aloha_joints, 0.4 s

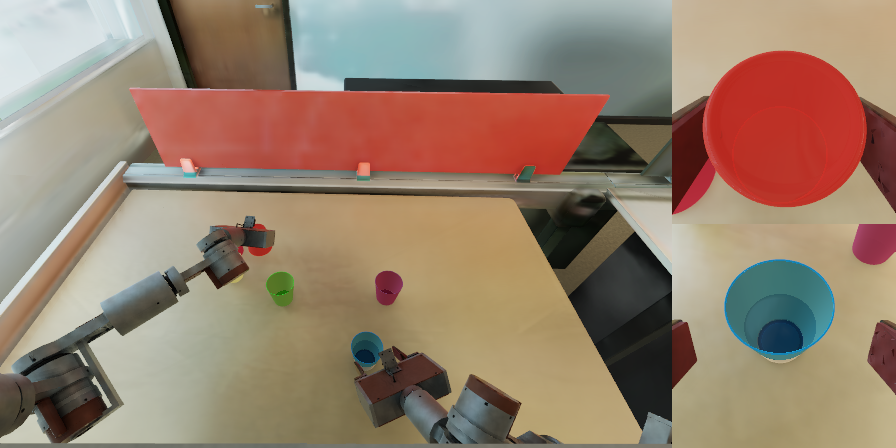R joints 115 -76 -150 -117 -2 83 44, 322 -90 112, 66 25 -70, 36 -93 1, 84. L joints -115 -83 141 -76 9 55 -50, 708 243 93, 69 -8 -71, -12 -99 -1, 62. Torso joints 101. Base. Camera 61 2 831, 68 0 -73, 0 -100 0
[-2.008, -1.448, 2.464, -1.324, 0.161, 0.960, -0.873, 0.74, 2.006, -1.326, -2.625, -2.049, -0.033, 1.457, 0.773, 1.00, 0.101, 0.000, 0.000, 0.000]

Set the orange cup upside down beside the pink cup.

[-2.008, -1.450, 2.464, -1.317, 0.161, 0.957, -0.874, 0.26, 1.990, -1.329, -2.613, -2.030, -0.041, 1.433, 0.766, 1.00, 0.101, 0.000, 0.000, 0.000]
